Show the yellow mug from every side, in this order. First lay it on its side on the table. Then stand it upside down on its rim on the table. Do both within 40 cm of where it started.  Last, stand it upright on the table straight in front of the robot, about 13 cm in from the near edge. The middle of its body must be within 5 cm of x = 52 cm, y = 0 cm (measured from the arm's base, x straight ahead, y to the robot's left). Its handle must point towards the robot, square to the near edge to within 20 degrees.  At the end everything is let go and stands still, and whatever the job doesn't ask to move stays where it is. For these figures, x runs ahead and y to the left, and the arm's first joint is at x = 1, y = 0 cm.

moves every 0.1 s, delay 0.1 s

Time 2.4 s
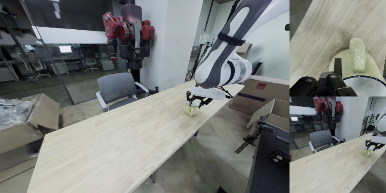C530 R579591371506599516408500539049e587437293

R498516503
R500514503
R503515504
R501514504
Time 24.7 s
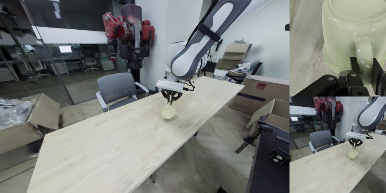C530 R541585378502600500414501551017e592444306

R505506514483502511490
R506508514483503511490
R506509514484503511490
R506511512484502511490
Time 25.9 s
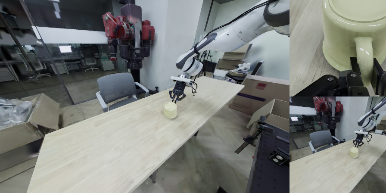C530 R552599391458569442420502560017e612483335

R500505506493501505490
R500505505493501505490
R502507505492501507490
R504507505494502506490
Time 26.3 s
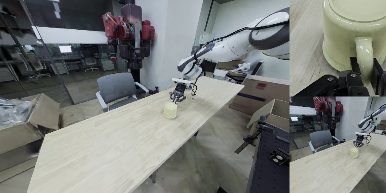C530 R553602393452559435420502560017e613497337

R501502504497501503490
R500501504497501503490
R500503503495501504490
R502506503494502505490
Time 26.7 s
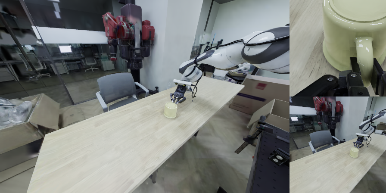C530 R553603393449553433421502561017e613510337

R502505503497501503490
R501505502
R500505501502500498533e499497501
R500505501501501499533e501494502
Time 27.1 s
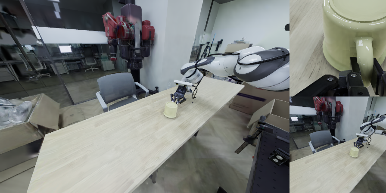C530 R553603394448550431421502561017e612522335

R501505501501501500533e501499500
R500500500500500501524
R500500502500500500515e500506499
R501499501500500500506e501503499
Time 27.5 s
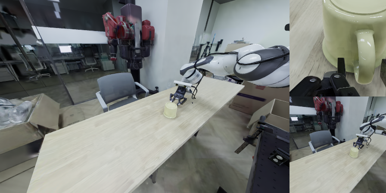C530 R553604394448551432421501561050e612520335

R502501501e501501500
R498500499
R498499501
R503500501
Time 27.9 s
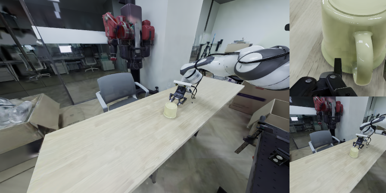C530 R552604394448551432421501561050e612521335

R504501501
hold
R498500499
hold
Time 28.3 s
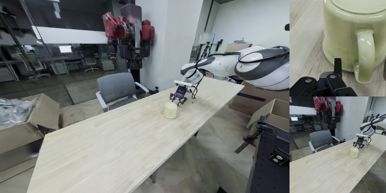C530 R553604394448551432421501561050e613521335

R502500501
hold
hold
hold
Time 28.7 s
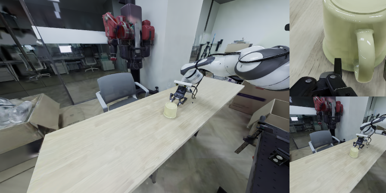C530 R553604394448551432421501561050e613521335

hold
hold
hold
hold
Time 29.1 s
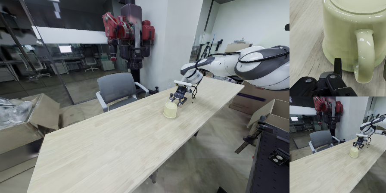C530 R554604394447551432421501562050e613521335

R500500500500500500460
R500500500500500500460
R500500500500500500460
R500500500500500500462
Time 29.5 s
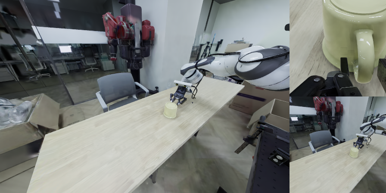C530 R554604394447551432421501562028e613521335

R500500500500500500472
R500500500500500500481
R499497499503499498483
R497495498506499495483
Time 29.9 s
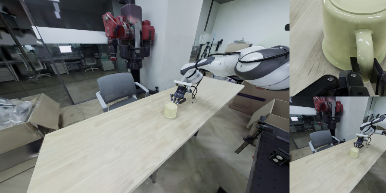C530 R553604394448551432421501561017e613515335

R494488496511497491483
R493483493514496489490
R492483491515495489490
R492484490514496489490
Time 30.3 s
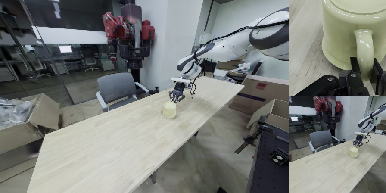C530 R550598393460570441418501557017e612489336

R493486489514496490490
R493487489515496490490e480447478
R493488487516496490490e479450475
R492488486516496489490
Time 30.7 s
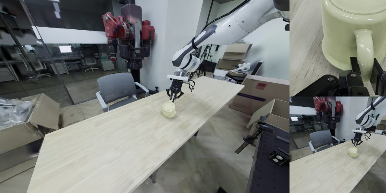C530 R546592390475586457414501552017e605467328

R492490485516496490490
R494491486516496491490
R495492485516496491490
R495493484516496491490
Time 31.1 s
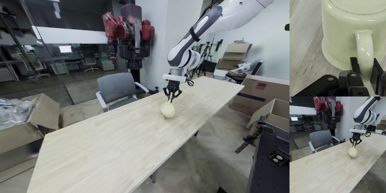C530 R542588385489597477411501546017e598453317

R495494483517496491490
R495494483517496491490
R495495483517496491490
R496496483517496492490
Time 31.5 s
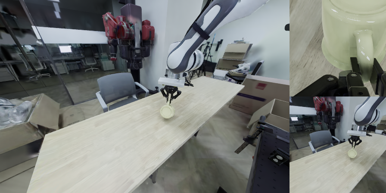C530 R538585378502600501409501541017e591444305

R497498483518496493490
R497499482518496493490
R497500482518496493490
R498501483517497494490
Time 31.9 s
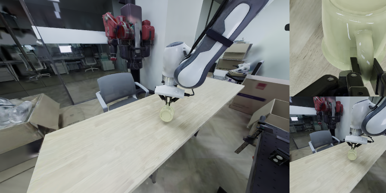C530 R535585371511596526406501535017e583441294

R500501490511498497490
R501502493509498497490
R501502495509498497490
R499503490510498497490
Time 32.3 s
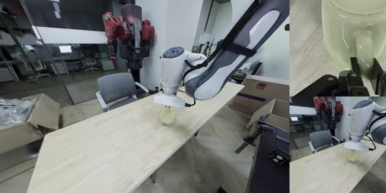C530 R535586367515590541405501532017e575441285

R498502491507498498490
R501502496506498498490
R502502496506499499490e485506482
R501503494506499499490e483508479
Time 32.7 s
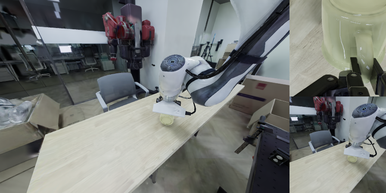C530 R534587365516585550405501530017e569443278

R500503493505498499490
R501502497
R502502499
R502503499499501500533
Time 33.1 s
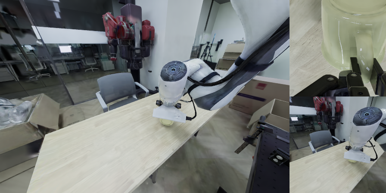C530 R533587363516582555404500528017e565445273

R502503499499500500533
R502502498499500500533
R502501499500500500524
R502500499500500500516
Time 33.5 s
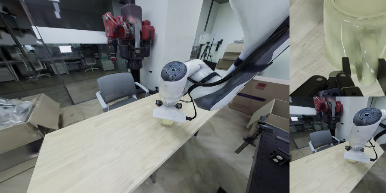C530 R534587363517582554404501528043e565445273

R501500499500500500507
hold
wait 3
R500500500495500501500
R499501500490501502500
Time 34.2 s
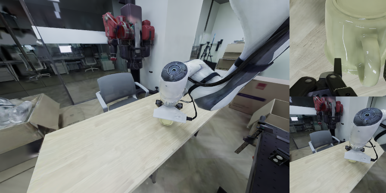C530 R534588363516583553404501528050e568444276

R500500502484501503500
R500501502481501504500
R498502499479501504500
R497502499479500504500
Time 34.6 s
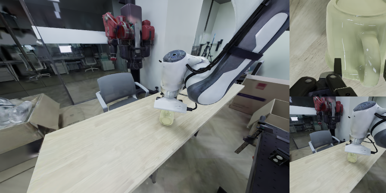C530 R534588363512595530404503529050e577441288

R496502498479501504500
R496501498480501505500
R496501499480501505500
R495502500480501505500
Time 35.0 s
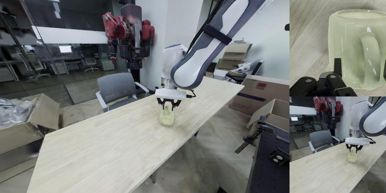C530 R534588363507600503405506530050e586442299

R495502500479501505500
R495500500479501506500
R496500500480502506500
R496500501480502506500
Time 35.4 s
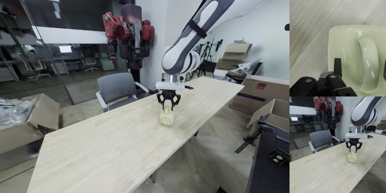C530 R534588363499596474405508530050e591448310

R495500500480501505500
R494499501480502505500
R495498501481502506500
R496498500481502507500
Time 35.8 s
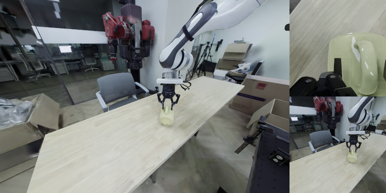C530 R533588362492585448405510530050e594459320

R497498500480502507500
R496498500480501507500
R495498501481501507500
R496497501481502507500
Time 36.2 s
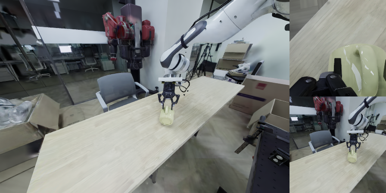C530 R533588362484566427405510530050e597474329

R497496501481502507500
R498496502481502507500
R497496502481501507500
R496496502481501507500
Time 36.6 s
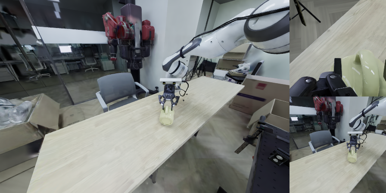C530 R532587361477542412405510529050e598497333

R497496503484501505500
R498497504488502504500
R498496503494501503500
R499496503
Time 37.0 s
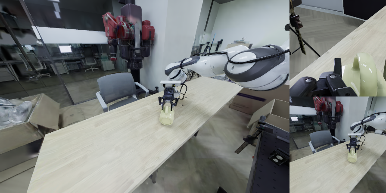C530 R532587361473524407405510530050e596522331

R499496502
R499496502
hold
hold
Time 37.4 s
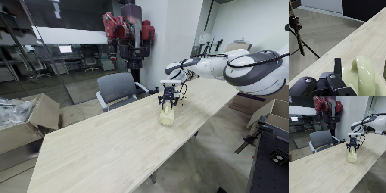C530 R532586361473525407405509530050e596525330

hold
hold
hold
hold
R500500500500500500460
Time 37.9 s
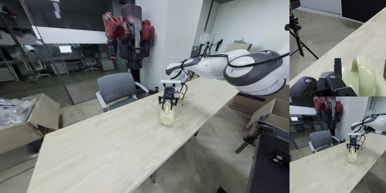C530 R532586361472524407405509530050e596525330

R500500500500500500460
R500500500500500500460e502495502
R500500500500500500462e502495502
R500500500500500500471
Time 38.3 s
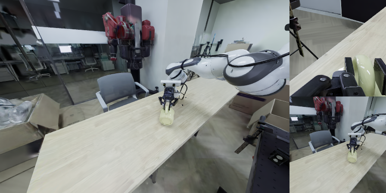C530 R531586361472524407405509531019e596524330

R501499500500500500481
R505497491500503500483
R509496481500506500483
R509493479503505499483e530401518
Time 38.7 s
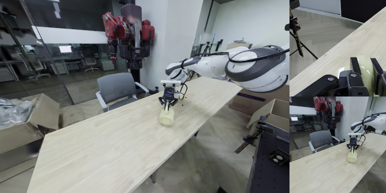C530 R531586361471525408406508532016e599514332

R508491478506502498490e520415508
R502493482512498496490e504431498
R496495489514495495490
R495499496514493496490
